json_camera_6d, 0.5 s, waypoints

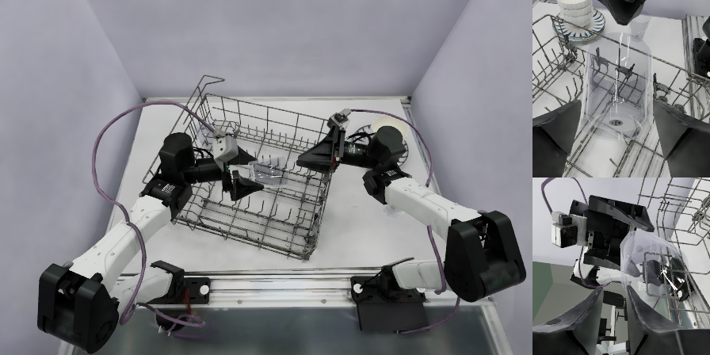R 89 -48 669, -98 -18 5, -2 36 93, 26. L -25 -12 688, 97 -12 19, 20 83 -52, 72. Camera 856, 0 -50 -87
{"right": {"position": [0.089, -0.048, 0.669], "rotation": [0.190, -0.916, 0.353, -0.016, 0.357, 0.934], "gripper": 0.026}, "left": {"position": [-0.025, -0.012, 0.688], "rotation": [0.099, -0.550, -0.830, 0.204, 0.827, -0.524], "gripper": 0.072}}

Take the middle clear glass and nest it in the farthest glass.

{"right": {"position": [0.089, -0.048, 0.665], "rotation": [0.188, -0.921, 0.342, -0.018, 0.345, 0.939], "gripper": 0.026}, "left": {"position": [-0.022, -0.016, 0.677], "rotation": [0.073, -0.509, -0.858, 0.176, 0.853, -0.491], "gripper": 0.032}}
